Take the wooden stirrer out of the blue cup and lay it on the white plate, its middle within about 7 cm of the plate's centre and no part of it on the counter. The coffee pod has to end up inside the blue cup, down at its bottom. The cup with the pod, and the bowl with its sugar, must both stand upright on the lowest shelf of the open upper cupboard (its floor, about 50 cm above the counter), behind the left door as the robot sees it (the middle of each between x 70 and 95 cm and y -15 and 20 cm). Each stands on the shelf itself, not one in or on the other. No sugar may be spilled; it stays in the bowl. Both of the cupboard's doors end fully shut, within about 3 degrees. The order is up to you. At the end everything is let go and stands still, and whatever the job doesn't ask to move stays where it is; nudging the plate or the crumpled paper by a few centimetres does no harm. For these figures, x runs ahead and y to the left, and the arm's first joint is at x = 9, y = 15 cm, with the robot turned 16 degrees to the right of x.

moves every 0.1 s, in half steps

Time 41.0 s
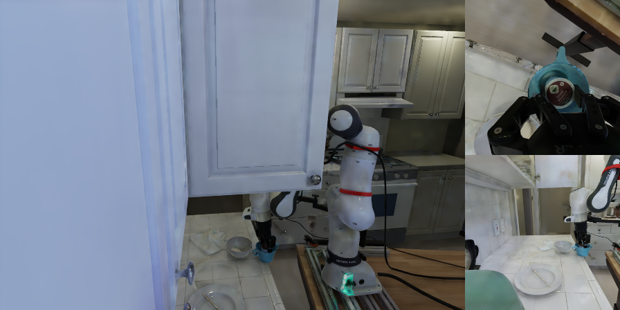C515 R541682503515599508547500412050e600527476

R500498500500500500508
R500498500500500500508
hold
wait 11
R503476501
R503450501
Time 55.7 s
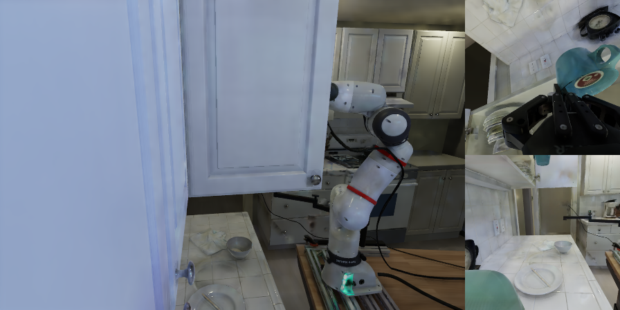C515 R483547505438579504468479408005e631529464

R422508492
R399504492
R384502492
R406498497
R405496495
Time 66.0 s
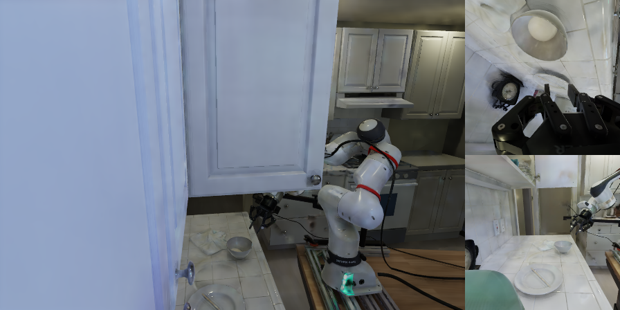C515 R525659504448562441585535461037e654555511

R523536540512484500500
R522532538511486498500
R520528539511488498500
R519524538511488498500
R518522541511488498500
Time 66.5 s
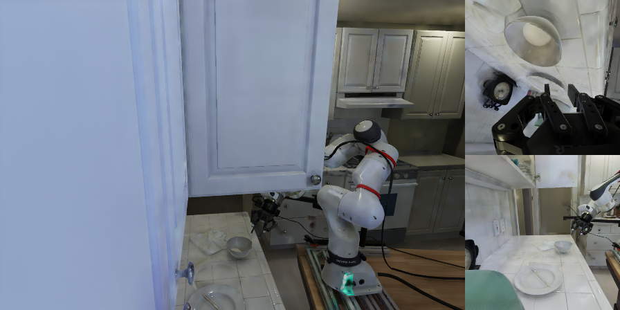C515 R527664504450562439587538467037e652557514

R518520541510490496500
R518520541510490496500
R515516540510492496500
R513512539508494495500
R512508538508496495500
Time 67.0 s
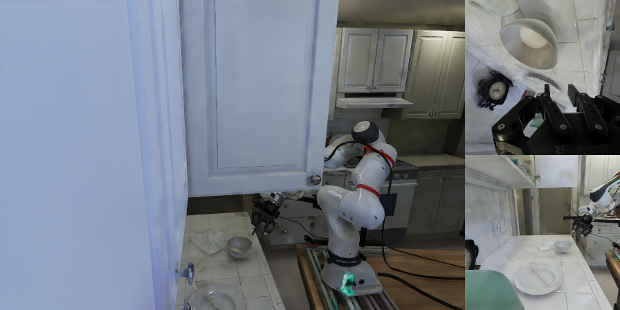C515 R528667504451562438587539471037e652557515

R510506539508496495500
R510506539508496495500
R510506539508496495500
R509504534506498494500
R508504524504498495500
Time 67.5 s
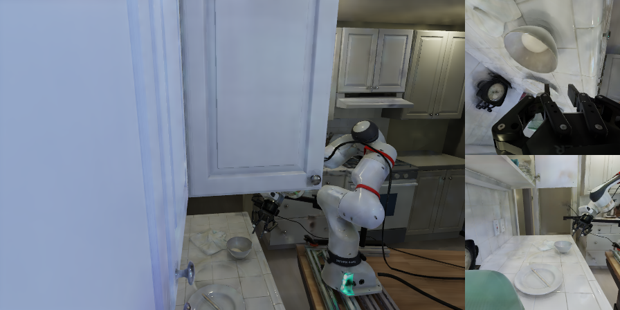C515 R529667508453564439588540473037e651557515

R505504511
R502504503
hold
hold
hold
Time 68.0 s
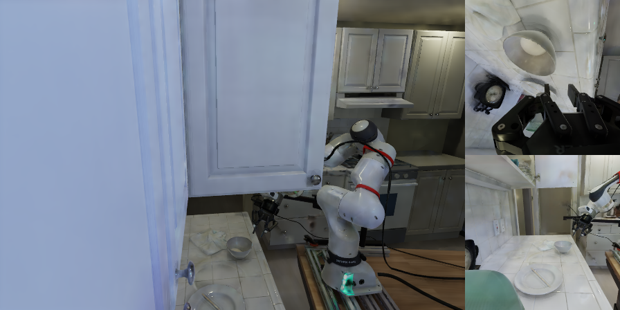C515 R529668509455566440589538475037e650556515

hold
hold
R489520493
R478540488
R477540489
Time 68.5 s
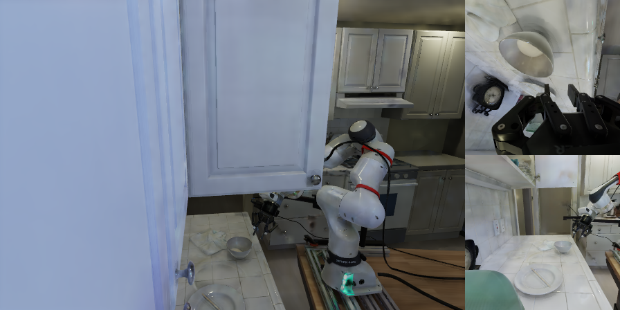C515 R529671508456566439589536474037e649557517

R469542488
R467538492
R468536494501504506500
R469532496501504506500
R471524495501504506500
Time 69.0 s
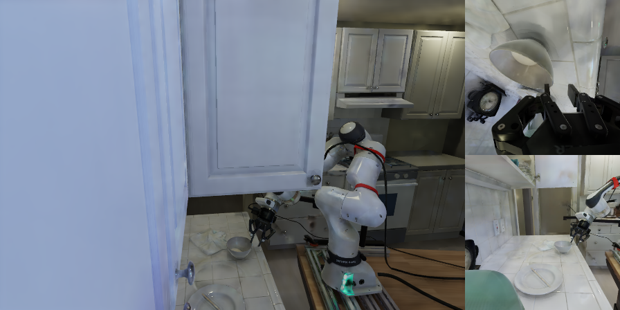C515 R526678505457567439590535474037e642559524

R473518498501504509500
R475514497501504509500
R476514499501504509500
R475512497501502509500
R475514497501502509500
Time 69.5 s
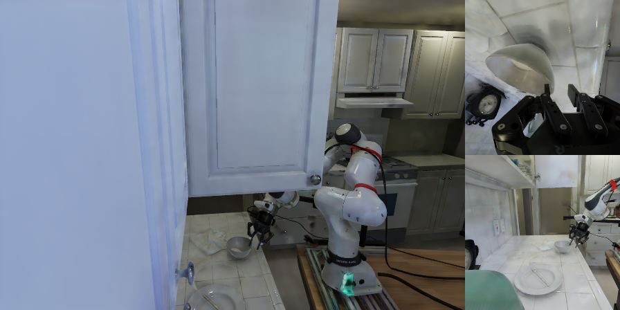C515 R524682505457567439590535474037e639561527

R476508499501502509500
R478504499501502509500
R482500502501504509500
R485498502501504509500
R485498502501504509500
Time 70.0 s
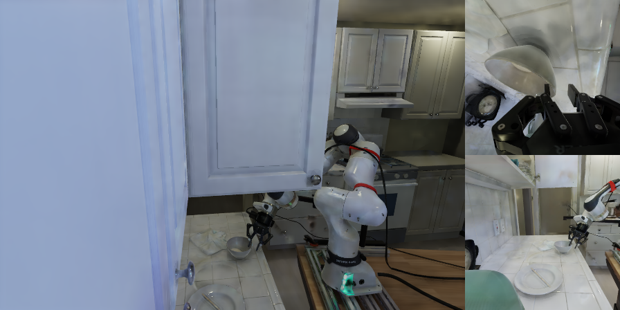C515 R523683504457567439590535474037e638563528

R485498502501504509500
R487498498500502507500
R491498496
R495498496
hold
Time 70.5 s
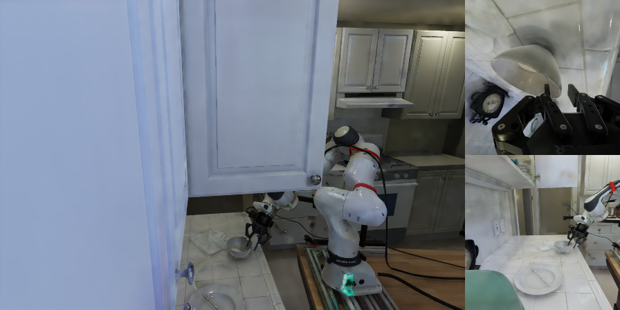C515 R521682504454565439588538473037e639565529

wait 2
R504502500
R504502500
R504502500
R504502500
R504502500
R504502500
R504502500502500499464
R504500500502500499464
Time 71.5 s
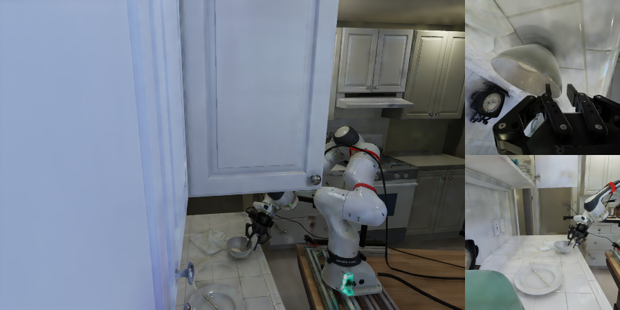C515 R521682504454565439588538473029e639565529

R503500501502500499467
R504500502502500499476
R504500502502500499486
R501500502502500499495
R501498502500500500495
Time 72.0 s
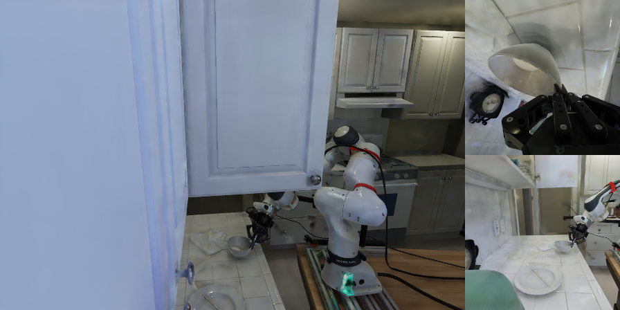C515 R521683504454565440589538473005e639564529

hold
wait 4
R501474502
R500450500
R500406496
R502374487
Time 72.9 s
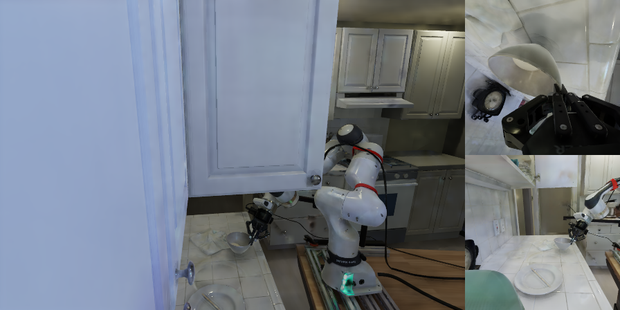C515 R521676505453566441588540474005e642562525

R498356473
R495354461495500496496
R489356444495500496496
R480358434493500497496
R477356429492500498496
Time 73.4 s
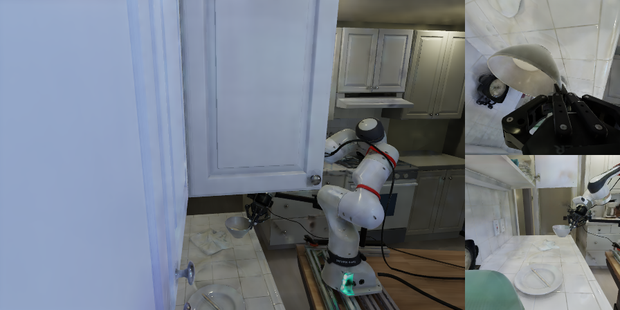C515 R519651498456569442589538477005e651554512

R473352430489500502496
R470344429489500505496
R471338431487502506496
R473332430487502506496
R474330431487500506496
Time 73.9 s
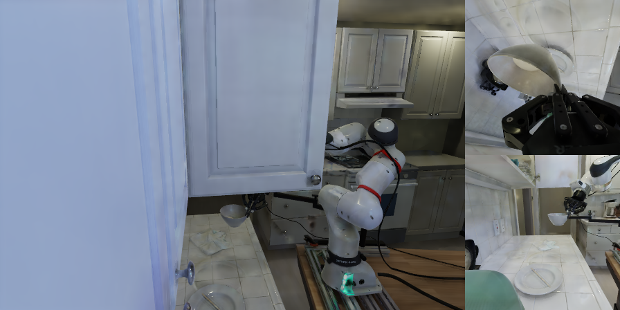C515 R514629486457570442590537478005e656553506

R482366452487500506496
R481364455487500506496
R480358453486500504496
R477338444488498503496
R480364453488498503496
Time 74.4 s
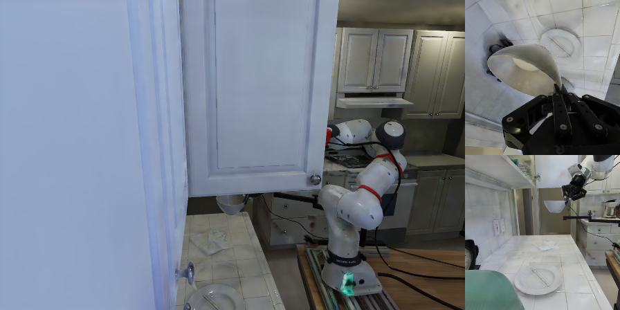C515 R511610477457569442590538478005e658554504

R478360450488498503496
R478354445488498503496
R477336437488496503496
R483362449488496503496
R482358448488496503496
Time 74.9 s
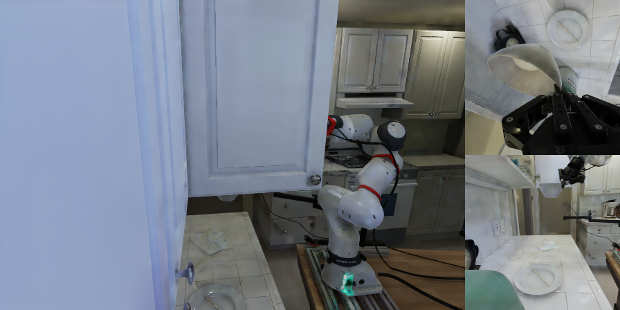C515 R507592468456568442589539479005e655552505

R481354446488496500496
R476338439488496500496
R482366452490496499496
R478362450490496499496
R477358448492496498496
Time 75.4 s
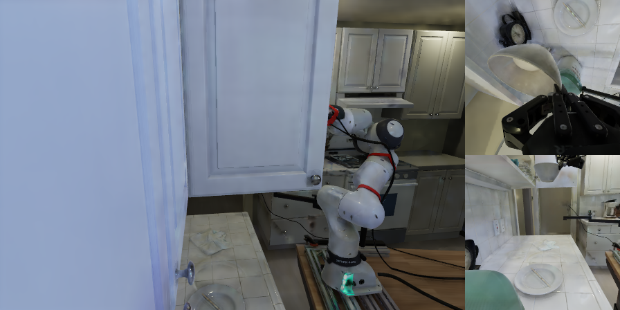C515 R504574460456567441589540479005e651549505

R475342440490496499496
R482368452490496499496
R484378456492496498496
R486386462492496498496
R489396467490498499496
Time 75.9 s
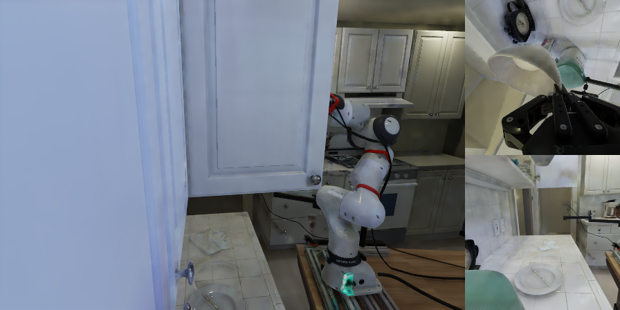C515 R500558452457568440590540480005e645544504

R494404471490498499496
R499424479490498499496
R503438486490496499496
R505446490490496499496
R508448490488496500496
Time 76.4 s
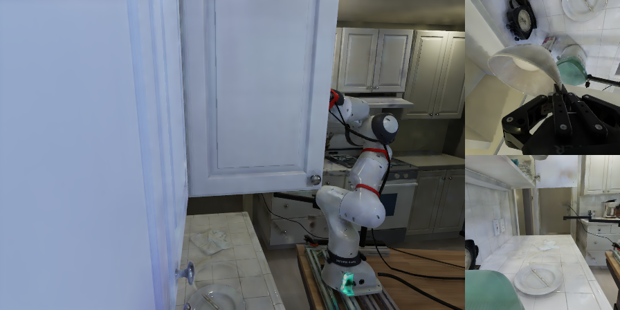C515 R499554450457568441590539480005e642542503

R508448490488498500496
R509448492488498500496
R508456495490498499496
R507470496493498500496
R503486498
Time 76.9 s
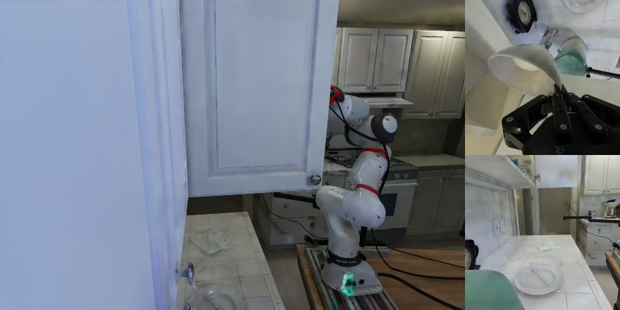C515 R500547449458565437590538479005e641542503

hold
R498504501
R499506503
R501504502
R500504500
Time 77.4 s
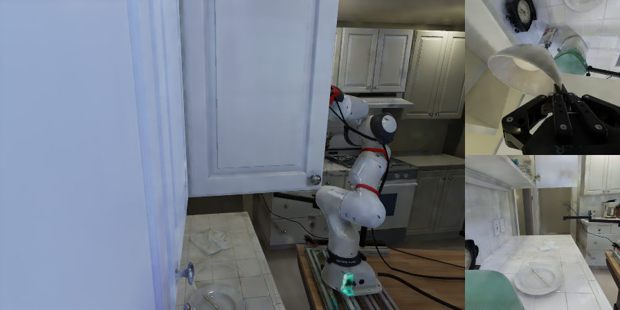C515 R500547449458565437590538479005e640542503

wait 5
R475506497
R449508494
R419508491
R395504490
R379500491
R398496495503500505496
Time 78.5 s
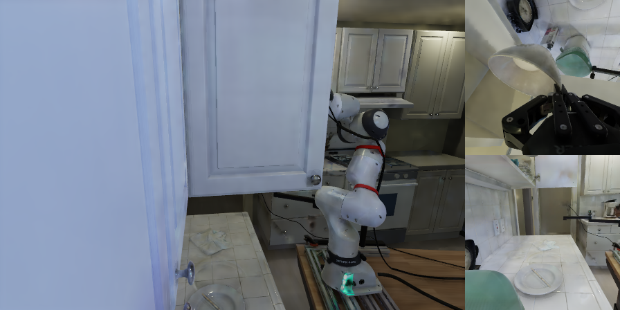C515 R489550447460565436591535479005e631538502

R396494496503500505496
R395492497504502507496
R386492498504502507496
R403492499504502507496
R399494497504502507496
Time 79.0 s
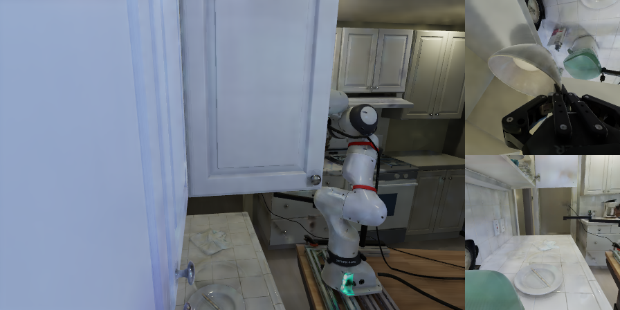C515 R474551446460565436591535479005e617533497

R396494496504502507496
R395496497504502507496
R404496501504502507496
R418504501506502506496
R433508502506500506496
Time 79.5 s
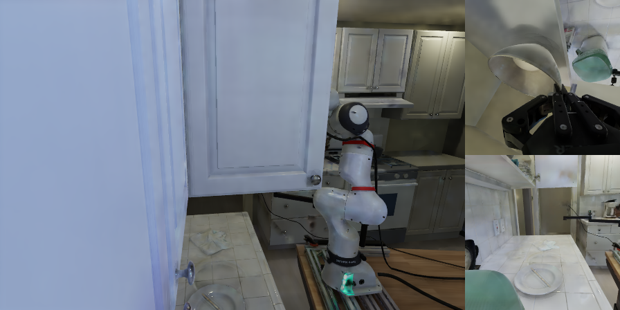C515 R461553444459565436591536479005e606530490

R444510504505500504496
R455510507505500504496
R462508507505500504496
R469506507
R474506507
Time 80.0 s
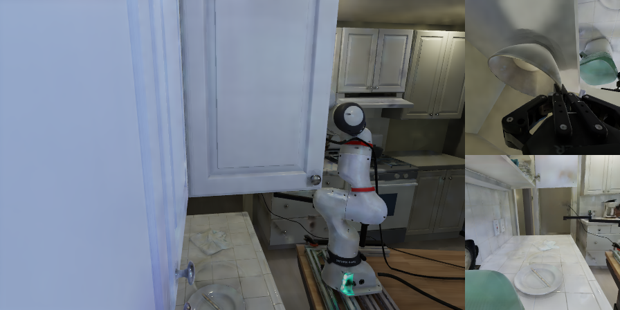C515 R455556443459565436591536479005e601529485

R478508509
R479510508
R482508509
R484502508
R486500508
